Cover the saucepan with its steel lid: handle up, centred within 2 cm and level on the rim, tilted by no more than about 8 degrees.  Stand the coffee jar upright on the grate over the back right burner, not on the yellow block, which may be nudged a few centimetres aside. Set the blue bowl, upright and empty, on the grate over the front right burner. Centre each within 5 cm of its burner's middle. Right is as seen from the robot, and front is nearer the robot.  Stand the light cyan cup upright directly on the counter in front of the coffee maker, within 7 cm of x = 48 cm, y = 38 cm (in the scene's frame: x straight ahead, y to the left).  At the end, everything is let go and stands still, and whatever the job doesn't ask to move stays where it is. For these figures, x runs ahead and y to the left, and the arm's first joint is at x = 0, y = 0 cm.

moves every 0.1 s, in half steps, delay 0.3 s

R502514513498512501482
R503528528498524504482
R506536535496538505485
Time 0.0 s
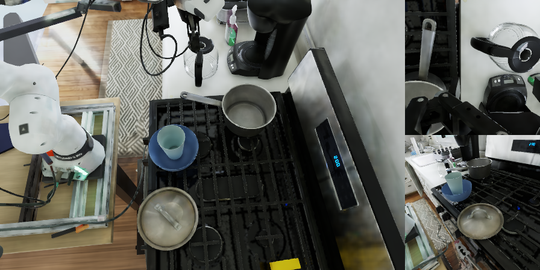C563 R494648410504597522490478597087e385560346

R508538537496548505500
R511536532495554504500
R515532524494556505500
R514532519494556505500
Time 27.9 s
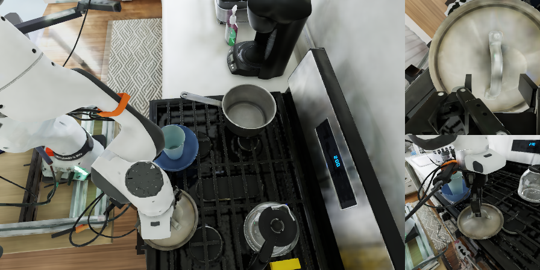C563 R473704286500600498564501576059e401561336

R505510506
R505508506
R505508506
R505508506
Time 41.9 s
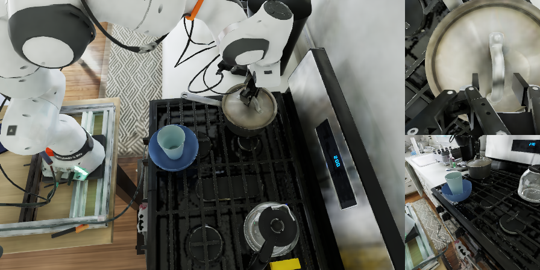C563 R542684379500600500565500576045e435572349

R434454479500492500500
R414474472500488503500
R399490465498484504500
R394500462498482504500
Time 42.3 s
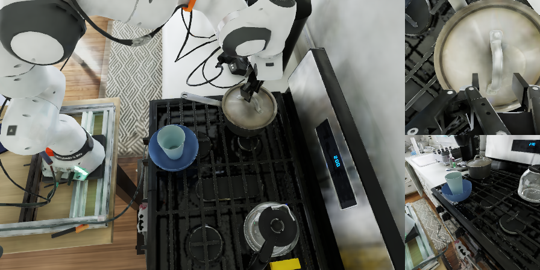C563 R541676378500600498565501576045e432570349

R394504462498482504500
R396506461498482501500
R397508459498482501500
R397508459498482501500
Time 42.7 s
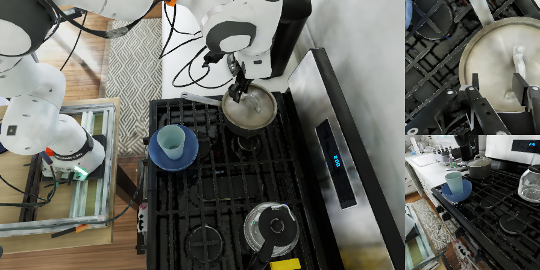C563 R530673374498600496560505580045e422565349

R400510460499482498500
R400510460499482498500
R403512460499482498500
R404512459500482497500
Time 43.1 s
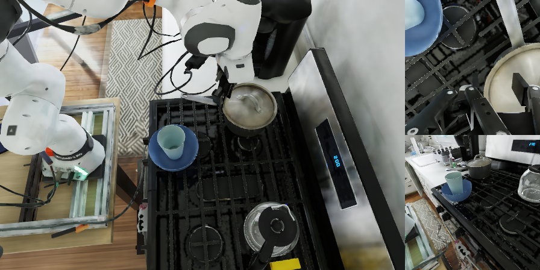C563 R516673369495600493553509584045e411562348

R406512461500482497500
R407512462499482496500
R432512473501486494500
R438512477501486494500
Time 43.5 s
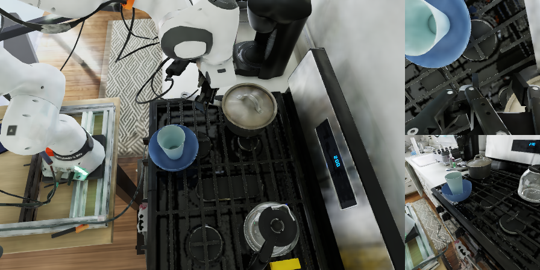C563 R504673364494599490547512588045e401560348

R446512478501486494500
R448514481502488496500
R462512486502490496500
R466512488502492496500
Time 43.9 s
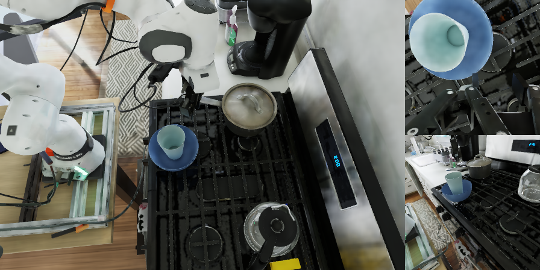C563 R492674359493599488540514590045e389560348

R470510490502494496500
R471512492502494496500
R474512492502494496500
R475510494502494496500
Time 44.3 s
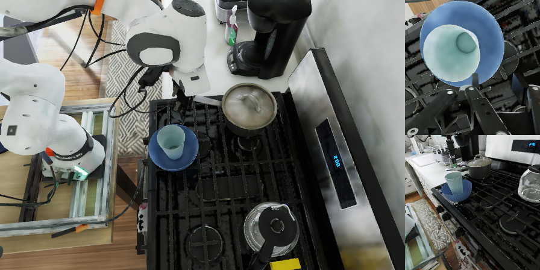C563 R486674357493599487537515592045e383561348

R477510492504494495500
R477510492504494495500
R480510493502496496500
R486510498502496496500
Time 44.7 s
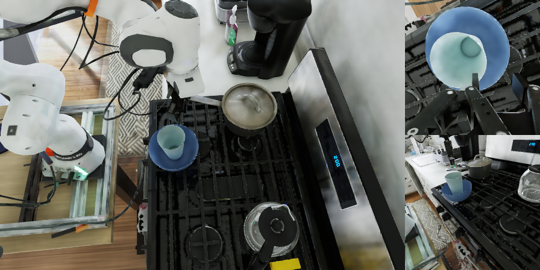C563 R483675355493599486536515592045e379561348

R492510499502496496500
R496510501503496498500
R497510500
R498510501
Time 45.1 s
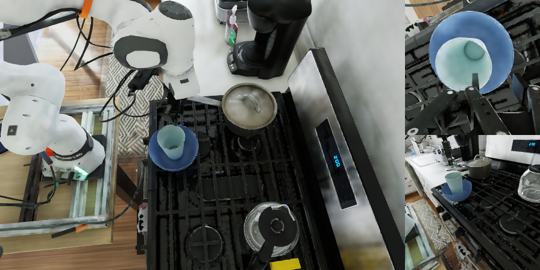C563 R481674354494599486536515592045e376562347

R498510501
R503508500
R504504499
hold
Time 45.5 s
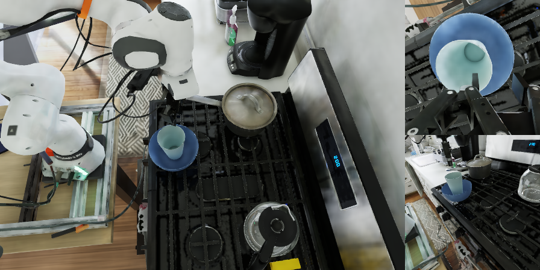C563 R480675354494599487535515593045e375562347

hold
hold
hold
hold
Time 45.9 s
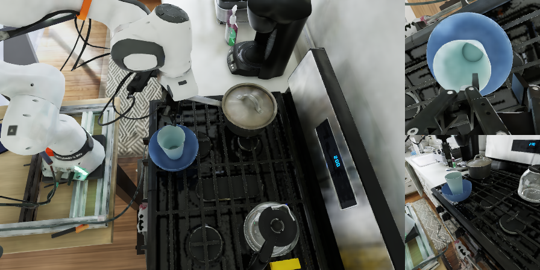C563 R480676355495599487534513593045e375562347

R498520494
R497538492
R496538495
R496544495
R499544496
R502544496
